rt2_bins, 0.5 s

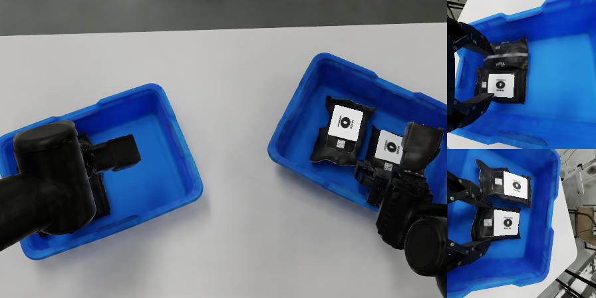R 445 -279 22, 51 -17 -84, -33 -95 0, 66. L 419 315 50, 13 26 -96, -93 -30 -21, 83. Camera 138 27 1024, 34 -1 -94, -3 -100 0

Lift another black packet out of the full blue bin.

0 128 128 128 128 128 128 126 118 121 128 93 119 130 51
